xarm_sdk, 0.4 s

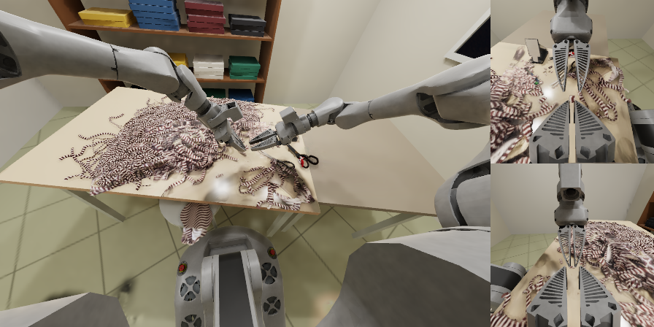R 505 -135 134, 1 87 -50, 100 -1 -1, 30. L 506 -89 118, 0 -59 -81, -100 1 0, 10. Base. Head -10 51. Camera 47 13 591, 61 -16 -78, -15 -98 9
right.set_servo_cartesian([505.4, -135.1, 133.9, -179.4, -59.9, 88.9])
right.set_gripper_position(211)
left.set_servo_cartesian([505.7, -88.9, 117.9, -179.8, -35.8, -90.6])
left.set_gripper_position(71)
base.move(0.0, 0.0, 0.0)
head.move(-10.3, 51.5)

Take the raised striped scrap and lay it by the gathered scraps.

right.set_servo_cartesian([506.4, -133.9, 136.6, -180.0, -60.1, 89.5])
right.set_gripper_position(222)
left.set_servo_cartesian([505.8, -88.9, 118.1, -179.7, -35.8, -90.8])
left.set_gripper_position(50)
head.move(-10.3, 51.4)
